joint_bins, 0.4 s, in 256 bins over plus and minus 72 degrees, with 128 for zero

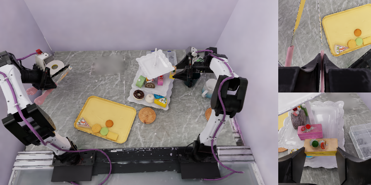R joints -10 109 85 -53 -77 -76, 401 -215 193, 22 95 -22, 97 -23 -1, 61. L joints 33 89 94 -86 43 63, 279 376 257, 46 -52 -72, -60 -78 17, 5. Camera -192 7 941, 52 -3 -85, -3 -100 2

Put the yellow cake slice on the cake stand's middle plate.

133 128 119 154 130 146 61 128 128 128 128 128 128 0
